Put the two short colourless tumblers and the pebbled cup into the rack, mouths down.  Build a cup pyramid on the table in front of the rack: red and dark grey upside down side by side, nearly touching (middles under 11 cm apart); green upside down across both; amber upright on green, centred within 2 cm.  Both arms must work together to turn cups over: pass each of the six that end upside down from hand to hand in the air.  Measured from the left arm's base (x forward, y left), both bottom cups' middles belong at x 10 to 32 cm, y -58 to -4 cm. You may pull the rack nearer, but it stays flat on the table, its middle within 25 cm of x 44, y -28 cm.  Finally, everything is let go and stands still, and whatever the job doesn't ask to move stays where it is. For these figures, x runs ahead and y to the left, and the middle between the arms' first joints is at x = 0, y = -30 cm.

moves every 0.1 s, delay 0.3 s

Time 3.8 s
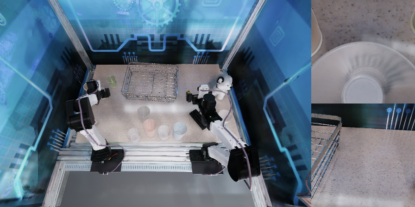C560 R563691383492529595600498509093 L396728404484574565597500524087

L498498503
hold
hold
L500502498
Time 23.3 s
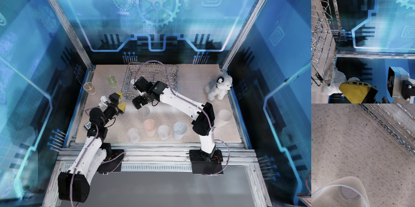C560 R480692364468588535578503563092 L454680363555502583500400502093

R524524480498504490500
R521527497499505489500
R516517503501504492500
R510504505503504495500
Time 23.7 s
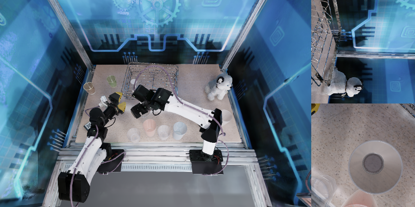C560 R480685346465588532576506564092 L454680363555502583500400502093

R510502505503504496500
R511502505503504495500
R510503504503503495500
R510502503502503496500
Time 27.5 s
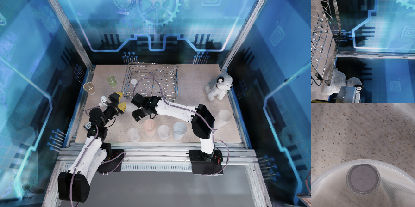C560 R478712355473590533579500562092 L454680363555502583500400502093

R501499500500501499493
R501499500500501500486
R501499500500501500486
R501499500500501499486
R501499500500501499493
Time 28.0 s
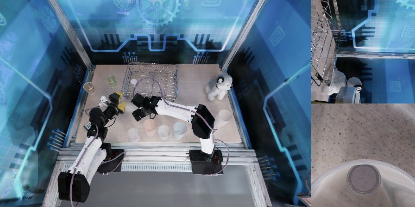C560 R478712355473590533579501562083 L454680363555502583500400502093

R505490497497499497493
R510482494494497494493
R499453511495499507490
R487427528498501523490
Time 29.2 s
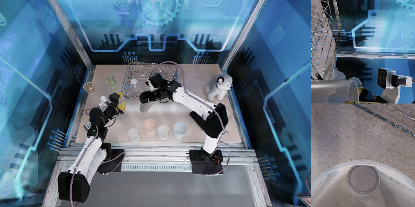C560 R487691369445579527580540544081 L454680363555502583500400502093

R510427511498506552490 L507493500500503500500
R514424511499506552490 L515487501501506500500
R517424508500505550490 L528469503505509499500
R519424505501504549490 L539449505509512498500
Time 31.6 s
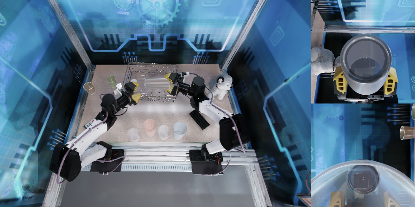C560 R511667382409500542500600500081 L478668370571500570500400500093

R500503501
R500503501
R500503501
R500503501
R500503501 L504495505502500498500
R500503500 L508490510504500497500
R500503500 L517492518503500497500
R500502501 L522495522502500498500
L526497524500501498500
L525498525
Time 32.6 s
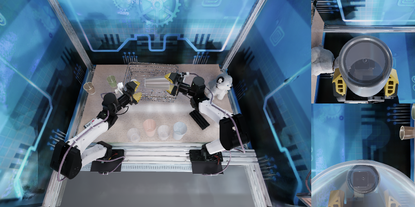C560 R511667382409500542500600500081 L480668372571499570500400499093

L521498521500500498493
L517497517500500498493
L508497510500500498495
L503496505
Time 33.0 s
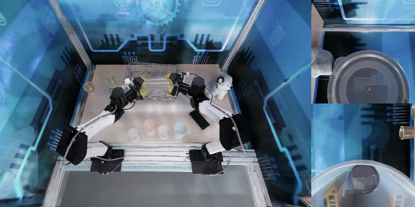C560 R511667382409500542500600500081 L489669380573501568501400500092

L500498502
L499499501
hold
hold
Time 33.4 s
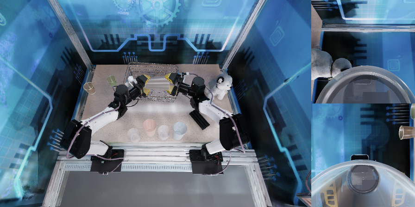C560 R511667382409500542500600499081 L492668383573501568501400500086

hold
hold
hold
L499502501
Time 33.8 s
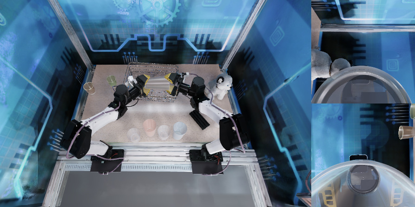C560 R511667382409501542500600499081 L492668383573500568500400499086

L499502500
L499502500
L499502500
L499502500500499501493
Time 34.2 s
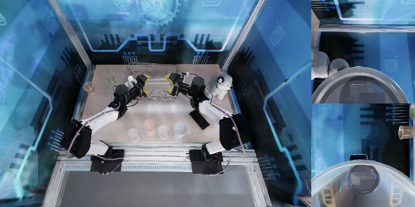C560 R511667382409501542500600499081 L492668383573499568499400500086

L500502501500499501493
L500502500500500501486
L500502500500500501486
L500502500500500501486
L501501499500500500486
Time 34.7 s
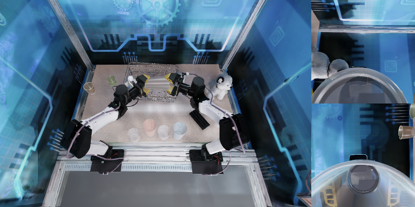C560 R511667382409501542500600499081 L492668383573499569499400500077

L500501499500500500486
L500501499500500500493
R500500500500500500514 L500501499500500500493
R500500500500500500512 L500500499500500500493
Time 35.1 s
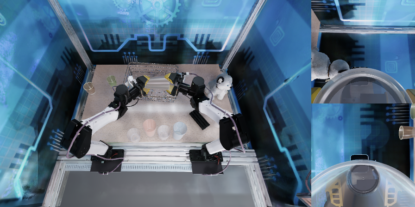C560 R511667383409500542500600499081 L492668384572499569499400500066

R515516507497502494509
R530532513495504489500
R526530503502505480500
R512523485509504473500
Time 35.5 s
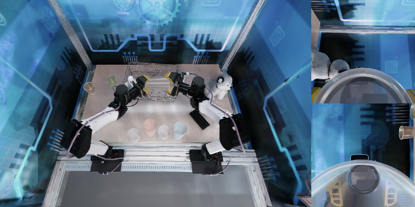C560 R511667383409501542500600499091 L492668384572499569499400500066

R491513459516498466500 L496513501502503512490
R479506439522493462500 L492525504505505523490
R472508423524485459500 L497530500509508533490
R482514425524485458500 L506528494512512537490
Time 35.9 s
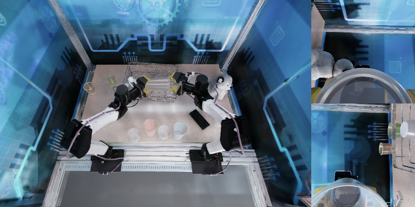C560 R520673387416514553517599501091 L492670383573502568501400502066

R503521438524490458500 L518521484515517538490
R511522441524489458500 L522520479516520539490
R518521441525486459500 L524524475516521540490
R525523444524486459500 L522524475517521540490
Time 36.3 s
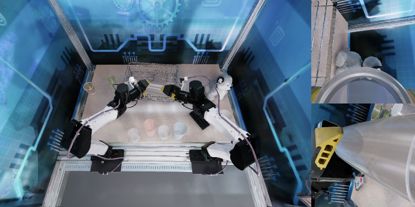C560 R511672365417531547547583529092 L491678383574517565528404494066

R533525447524485459500 L520524478517521540490
R537525449523483460500 L518525481517520541490
R538520455523483464500 L516525485518520541490
R537515459523483469500 L514525486518519541490
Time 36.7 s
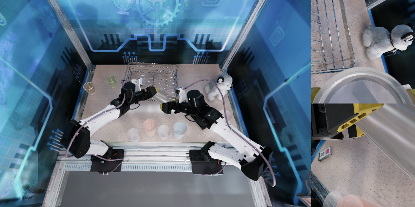C560 R513675347424547546565552556092 L499683375577535554556423470066

R529509467519485477500 L513523489519519540490
R523504475515488484500 L514521492519519539490
R516505486509493489500 L519517495519518533490
R511505493505497492500 L524515497519518528490
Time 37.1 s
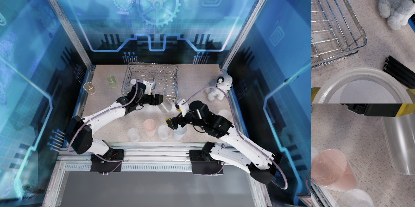C560 R521677333432557545564516576092 L506690370571553546570454446066

R508505496503499495500 L516525494512514523490
R506503496502499497500 L507534492506511520490
R505502496 L498527495502506514490
R505503496 L495517498501503509490
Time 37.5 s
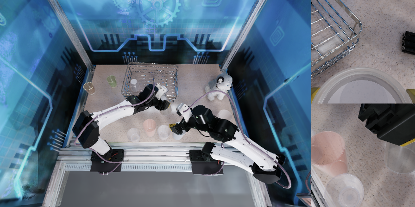C560 R524678329434559546559503581092 L515695367562565545567487427066

R504502496 L495509499500501506490
R503502497 L496508498499501504490
R501503498 L496508498499501504490
R500503499 L496508497498501504490
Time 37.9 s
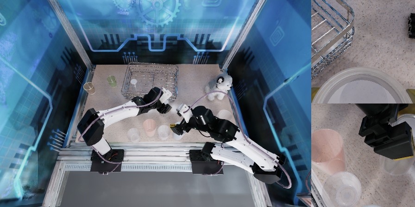C560 R525678329435559547559501581092 L516701366557569544562498422066

R500502500 L497508497498501503490
R500502500 L497507498498500503490
R500502500 L498505499
R500502500 L499503499
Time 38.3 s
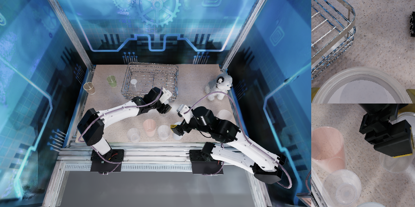C560 R526678328435560546558500581092 L516702366556570544562499422066

R500502500
hold
R500502500
hold
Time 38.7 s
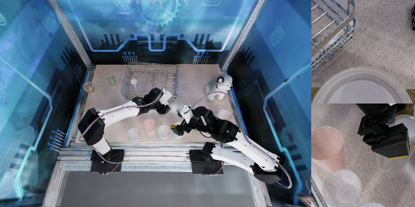C560 R526678328435560546558500581092 L515703365555572543562499422066

R500502500
R500502500
R500502500
hold
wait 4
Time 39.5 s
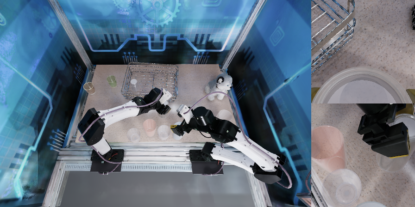C560 R526678328435560546558500581092 L515703365555572543562500422065

L507495505503500495490
L514491510507500491490
L513501509506500492490
L509515505504500495490
L502525501500500499490
L499526499499500501490
L499517500
L500510500
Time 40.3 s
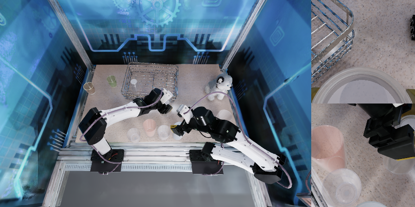C560 R526678328435560546558500581092 L518705367558568545562500421065

L498509499500500500490
L495511497498500502490
L496510497
L496509497
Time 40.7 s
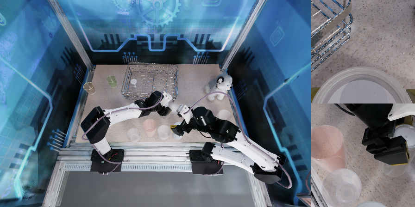C560 R526678328435560546558500581092 L517710366556570544562500421065

L496509497
L496509497
L496509497
L496509497
L496508497
L496507498
L498504499
hold
